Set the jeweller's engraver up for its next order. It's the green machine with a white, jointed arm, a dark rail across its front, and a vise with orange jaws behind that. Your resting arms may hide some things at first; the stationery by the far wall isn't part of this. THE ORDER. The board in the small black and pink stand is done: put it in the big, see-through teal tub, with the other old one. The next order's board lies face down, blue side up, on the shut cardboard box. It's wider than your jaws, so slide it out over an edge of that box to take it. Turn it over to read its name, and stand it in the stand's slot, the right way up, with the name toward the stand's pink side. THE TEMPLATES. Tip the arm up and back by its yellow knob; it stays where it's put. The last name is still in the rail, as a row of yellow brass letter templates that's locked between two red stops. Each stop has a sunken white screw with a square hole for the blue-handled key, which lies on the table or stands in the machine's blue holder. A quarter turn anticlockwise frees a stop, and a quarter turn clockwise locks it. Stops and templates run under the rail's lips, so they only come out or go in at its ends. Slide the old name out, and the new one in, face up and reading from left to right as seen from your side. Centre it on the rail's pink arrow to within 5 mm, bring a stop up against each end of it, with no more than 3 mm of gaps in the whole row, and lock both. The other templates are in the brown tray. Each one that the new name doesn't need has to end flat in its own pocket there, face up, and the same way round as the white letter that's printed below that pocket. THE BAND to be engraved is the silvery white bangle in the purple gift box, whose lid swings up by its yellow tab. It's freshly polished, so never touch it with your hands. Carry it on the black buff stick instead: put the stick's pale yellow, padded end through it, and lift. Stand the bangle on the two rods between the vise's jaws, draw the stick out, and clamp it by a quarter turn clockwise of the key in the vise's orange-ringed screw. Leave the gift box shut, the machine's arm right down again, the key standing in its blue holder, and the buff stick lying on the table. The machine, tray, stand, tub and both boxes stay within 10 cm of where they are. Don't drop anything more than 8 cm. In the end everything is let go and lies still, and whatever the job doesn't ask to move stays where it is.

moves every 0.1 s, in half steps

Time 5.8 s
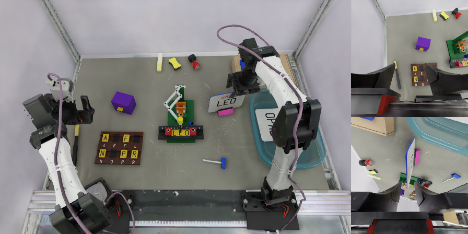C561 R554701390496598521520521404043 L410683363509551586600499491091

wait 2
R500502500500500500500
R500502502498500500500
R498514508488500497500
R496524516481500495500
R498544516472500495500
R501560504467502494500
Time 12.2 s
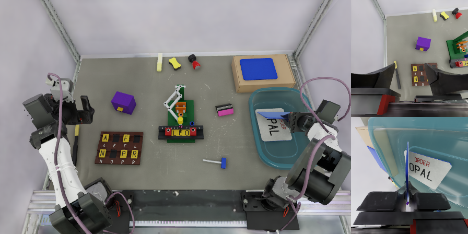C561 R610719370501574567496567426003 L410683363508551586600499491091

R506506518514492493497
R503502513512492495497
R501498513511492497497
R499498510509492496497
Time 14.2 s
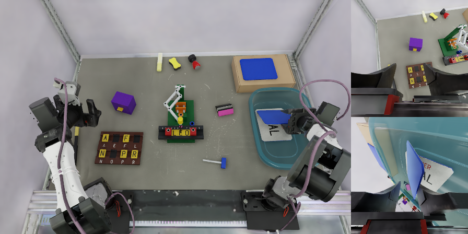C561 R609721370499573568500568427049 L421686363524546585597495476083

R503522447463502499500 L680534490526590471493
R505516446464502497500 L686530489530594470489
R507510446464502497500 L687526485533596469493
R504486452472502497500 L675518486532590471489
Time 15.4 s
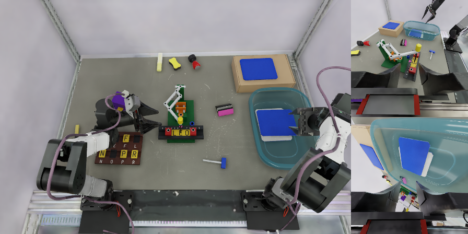C561 R611707359500585552501552415049 L484700361598505521522491403055

R492486483494500500500 L579498474521544483500
R497484489 L561488478520536485500
R498482493 L549478486522530487500
R500482494 L530478487517520490500
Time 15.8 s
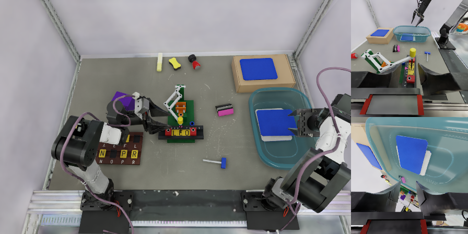C561 R610708358499586551500551414049 L493702360600498505505497400052

R500482494 L520484486510514494500
R500484494 L512490486505508497500
R501490496 L507496489500506498500
R501498496 L506500491
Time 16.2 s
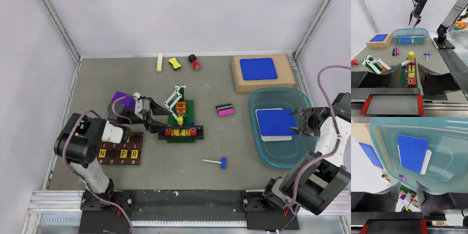C561 R610705357500586551501551414049 L494700359600496501501502400052

L506502491
L506504493
L506504493
L503504495
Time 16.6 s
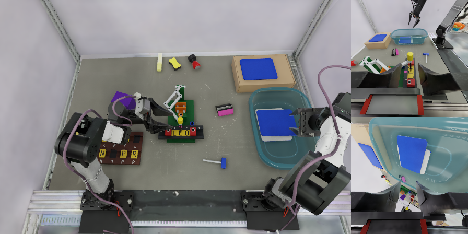C561 R610705357501586551501551414049 L494700358600495500500501400052

L500504498
hold
hold
hold
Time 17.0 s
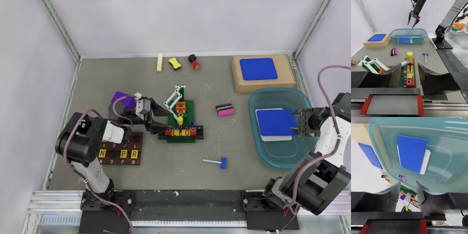C561 R610705357500586551501551414049 L495700358600496499499500400052

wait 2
L502498500
L504498499
L515496500
L523492500502502500500
L531492502
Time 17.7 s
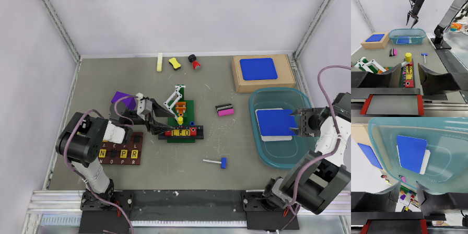C561 R610706357500586550500550414049 L497700357600496497497500400052

L532490506
L527492509
L525494508502494500500
L520494511502492500500
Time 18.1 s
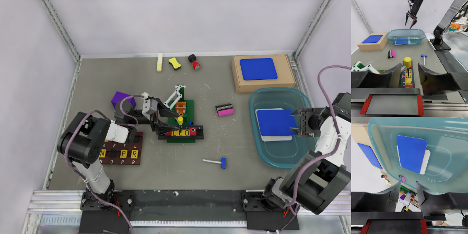C561 R610706357500586550501550414049 L501700356600496496496499400052

L518492511502492499500
L512492511504494499500
L508490510504494499500
L505492512504494499500
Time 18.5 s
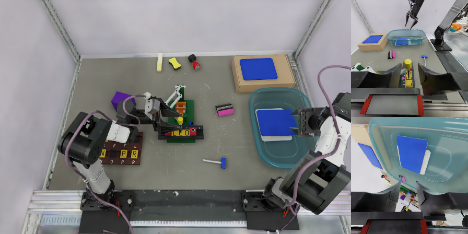C561 R610705357500586551501551414049 L502700356600496497496499400052

L504494509504494499500
L502494507
L502494507
L502494507
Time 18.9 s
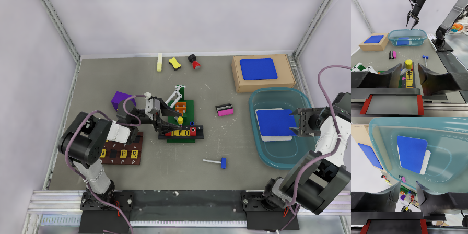C561 R610705357501586551501551414049 L503700357600496498498500400052

L501494504
L501494502
L500494500
L500492500
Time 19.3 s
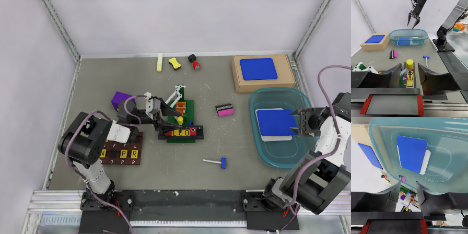C561 R610705357501586551501551414049 L503700358600496499499500400052

L500492498
L499492498
L499494498
hold
hold
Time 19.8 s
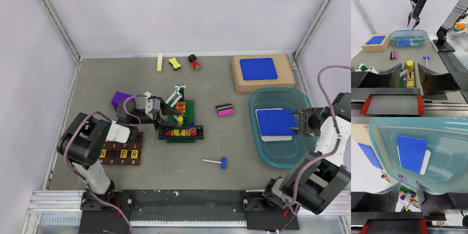C561 R610705357501586551501551414049 L503699358600496499499501400052

hold
hold
L500502500498502501460
L500502498498502501460
L500502500498502501471
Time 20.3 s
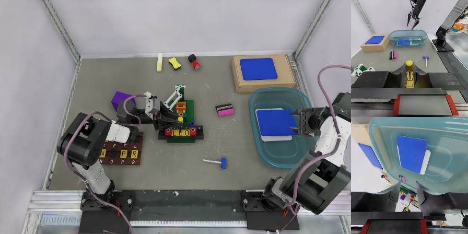C561 R610705357501586551501551414049 L503699357600496498498501400020

L500502502500500500493
L500502502500500500493
L500502502500500500493
L500498502498500500490
L499494504494500500490
L500472508479500501490
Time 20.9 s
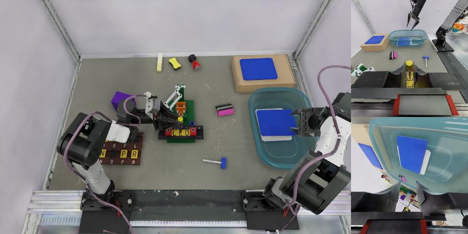C561 R610705357501586551501551414049 L503699357600496498498500400020

L500450515467500500490
L499420527444500500490
L501400537430500501490
L501390554419498500490
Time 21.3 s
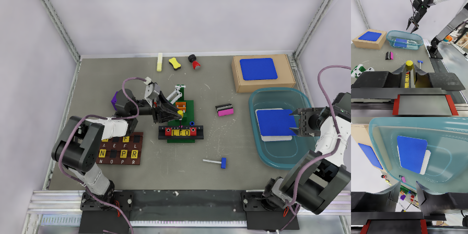C561 R610705357501586551501551414049 L503688361600496497497475403020

L502388565413498501490
L501396579413496501490
L501404587411496500490
L503418596413498501490
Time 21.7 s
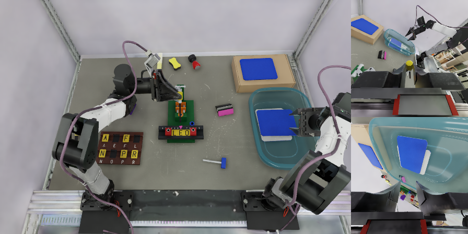C561 R610705357501586551501551414049 L503673372600497499498437423020

L503426604412498498490
L503440612412498498490
L502452614412498498490
L503466618413496501490
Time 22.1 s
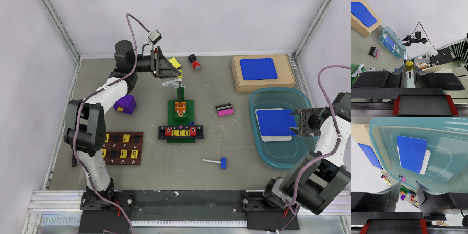C561 R610705357501586551501551414049 L503664389600498500498410457020

L502478622413496501490
L502492622413496501490
L502504622413496501490
L502516616415496501490
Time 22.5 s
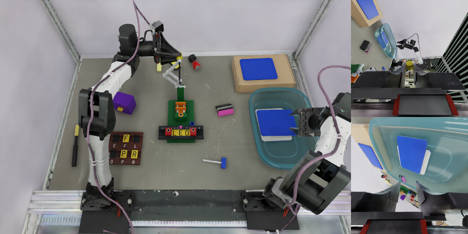C561 R610705357500586551501551414049 L503662407600500500500400497020

L501526610417496502490
L501532595425494502490
L501536585432494501490
L501534568442494502490
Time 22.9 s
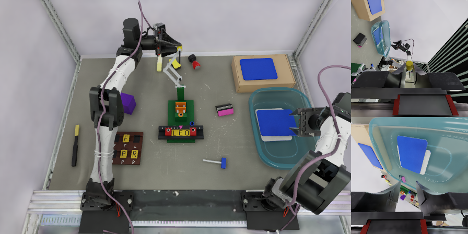C561 R610705357500586551501551414049 L504666420600501500501404528020

L501534560448494501490
L499528545456494501490
L499524537465494501490
L499518529471494501490
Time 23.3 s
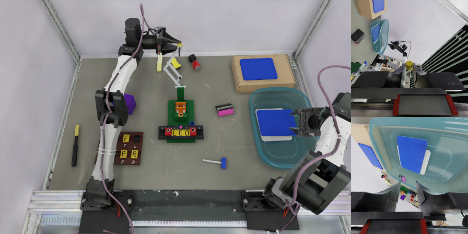C561 R610705357500586551501551414049 L504669425600501500501409541020

L500516523475494502490
L499512518479494501490
L500510516481494501490
L498510516483494502490
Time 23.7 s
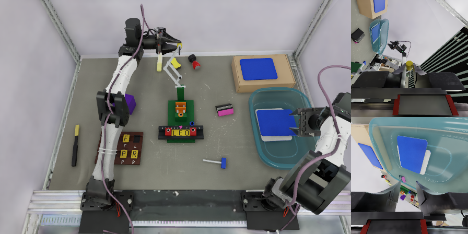C561 R610705357500586551501551414049 L504670426600501500501410543020

L500510516483494502490
L499508514484494500490
L501508511485494500490
L500506508487496501490
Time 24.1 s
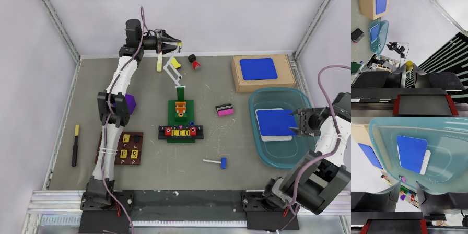C561 R610705357500586551501551414049 L504672429600502503500413550020

hold
L498492491
L499490489504504499490
L499490489506504500490
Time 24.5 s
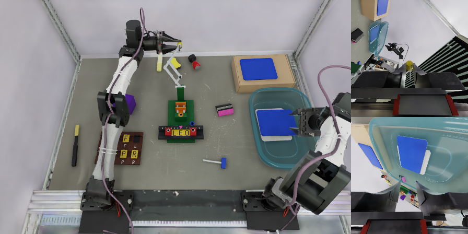C561 R610705357500586551501551414049 L504673430600502505499415553020

L499490489506504500490
L499490489506504500490
L499490489506504500490
L499490489506504500490
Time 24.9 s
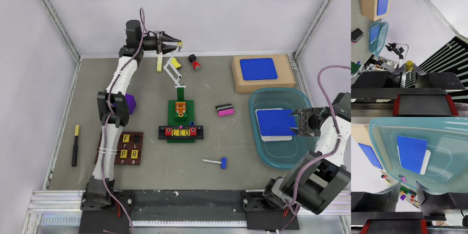C561 R610705357500586551501551414049 L504673430600502505499415553020

L498492491504504499490
L498492491504504499490
L498492491504504499490
L500492492
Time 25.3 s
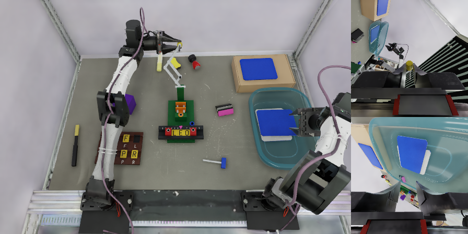C561 R610705357500586551501551414049 L504672430600502505499415552020

L500492492
L500494494
L498494493
R496498499 L500494494502504499536
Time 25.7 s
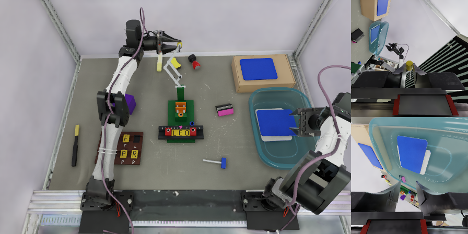C561 R610705357500586551501551414049 L504672430600502505499414552020

R494496499500496500500 L500494494502504499536
R481484493501480494500 L499494498502502499530
R468472488502466490500 L496500507
R445456480506444485500 L485502509502494500500
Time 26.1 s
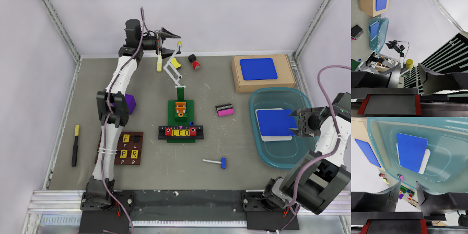C561 R608705356498586550508550414049 L503671427600501500501414551054

R426438475510426478500 L473502508
R413436468513412474495 L465502508
R406442462513406472495 L457500508
R406462458511402472494 L465502510504496501500
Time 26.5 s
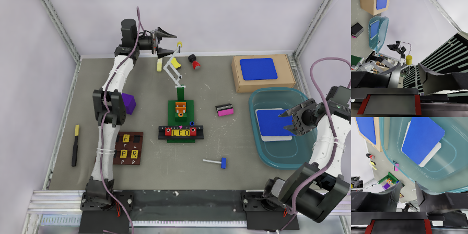C561 R597697354487584552546552428045 L498670427600501501501415552054

R406478456509402471500 L477508509
R408492456509400471500 L492512508
R410498457511402472500 L499512510502494500500
R414504458511402472500 L503512513502492500500
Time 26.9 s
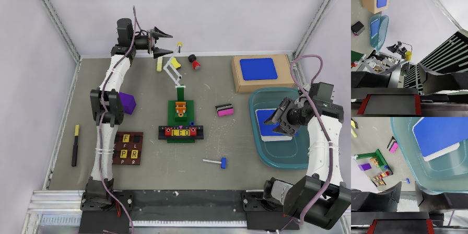C561 R582696349474585547580546462043 L495670427600501499501414551054

R416510456511402472500 L502514515502492500500
R419520455511404472500 L502514517500490502500
R423530454510406469500 L504516517500490502500
R427538453510408469494 L504516517498492501500
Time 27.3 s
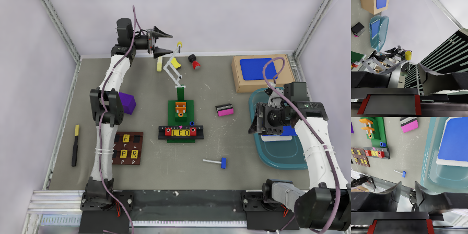C561 R567698343463586536593537510042 L495669427600501500501413550054

R430540458510410468494 L503514513498494501500
R433544463512410468494 L502514509
R434548469516412469500 L500514506
R437560474516412469500 L501512504
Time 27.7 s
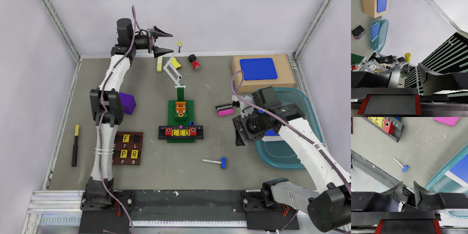C561 R556703336460589522583525549036 L496670428600501503500413550054

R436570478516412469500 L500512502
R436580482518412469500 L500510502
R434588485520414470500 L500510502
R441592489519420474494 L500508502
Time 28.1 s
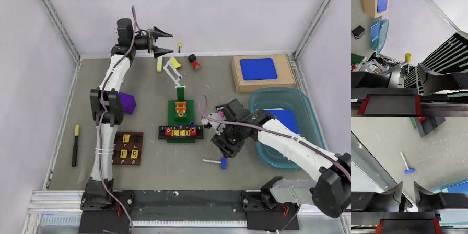C561 R543716329466594506549512586035 L496670428600502503500413550054

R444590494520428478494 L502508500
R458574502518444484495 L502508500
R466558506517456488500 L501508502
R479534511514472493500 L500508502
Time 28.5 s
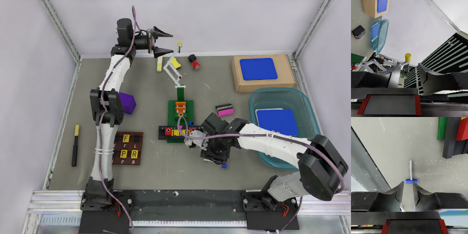C561 R536728327473596501522505598030 L496670428600502503500413550054

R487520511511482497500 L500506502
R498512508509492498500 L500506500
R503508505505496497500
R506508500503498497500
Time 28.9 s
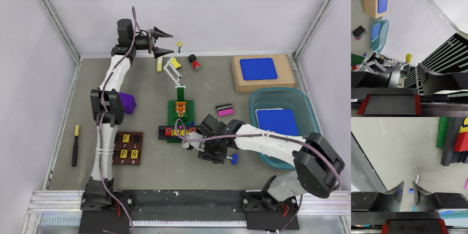C561 R534729328472596503517502599030 L496671429600502503500414550054

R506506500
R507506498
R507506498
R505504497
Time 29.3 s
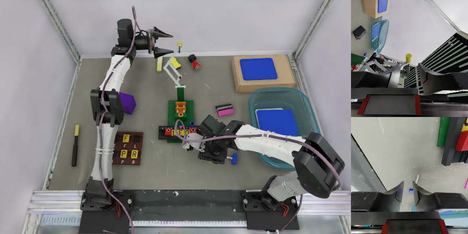C561 R535730328474596504516501599030 L496671428600502503500414550054

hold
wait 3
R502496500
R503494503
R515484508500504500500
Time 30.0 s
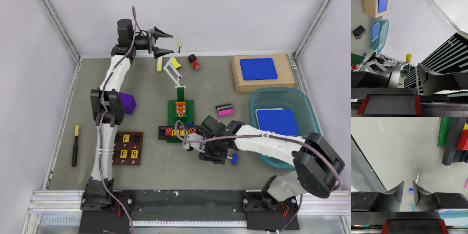C561 R535730328474597504516500599030 L496671428600502503500414550054

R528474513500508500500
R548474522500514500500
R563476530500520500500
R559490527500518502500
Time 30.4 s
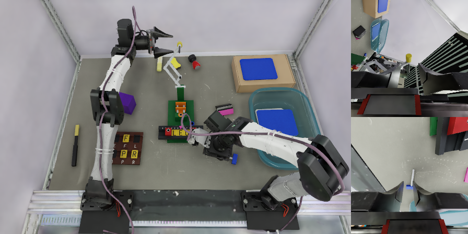C561 R541728332475597507523499597030 L496671428600502503500414550054

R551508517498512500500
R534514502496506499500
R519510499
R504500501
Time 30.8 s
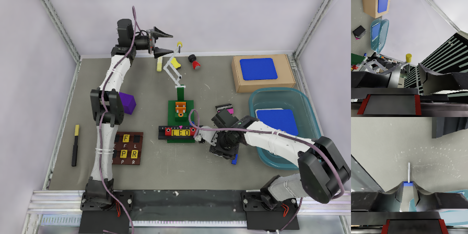C561 R546730333477597506527500596030 L496671428600502503500414550054

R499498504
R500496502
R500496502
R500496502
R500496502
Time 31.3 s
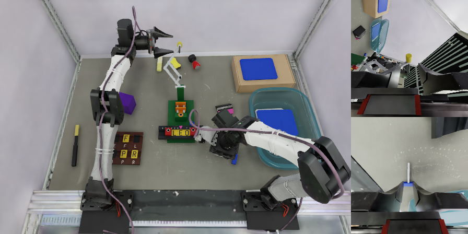C561 R546730333477597507527500596030 L496671428600502503500414550054

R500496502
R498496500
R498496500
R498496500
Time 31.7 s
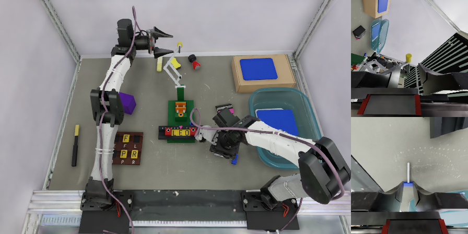C561 R546730334476597507527500596030 L496671428600502503500414550054

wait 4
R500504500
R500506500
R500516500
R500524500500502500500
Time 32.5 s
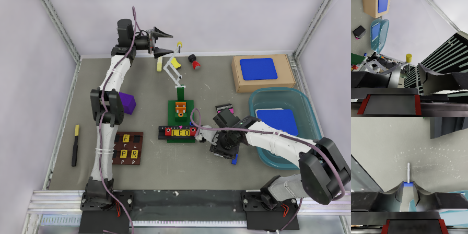C561 R546730333475597507527500596030 L496671428600502503500414550054

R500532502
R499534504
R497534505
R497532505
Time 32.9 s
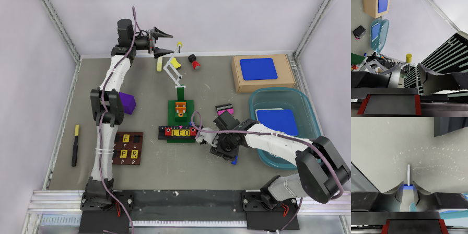C561 R547734333475596507528500596030 L496671428600502503500414550054

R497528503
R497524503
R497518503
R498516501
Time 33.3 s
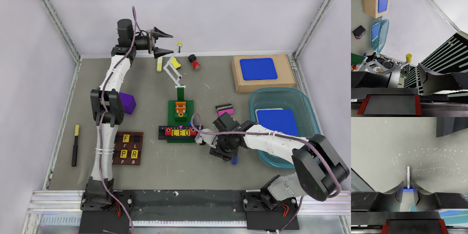C561 R546736334474596508528500596030 L496671428600502503500414550054

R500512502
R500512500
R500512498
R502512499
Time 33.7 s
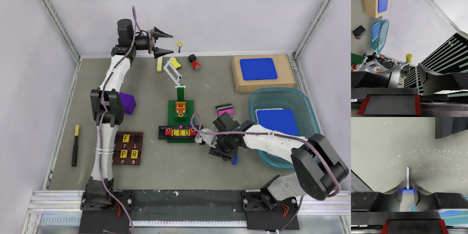C561 R546737334474596508528499596030 L496671428600502503500414551054

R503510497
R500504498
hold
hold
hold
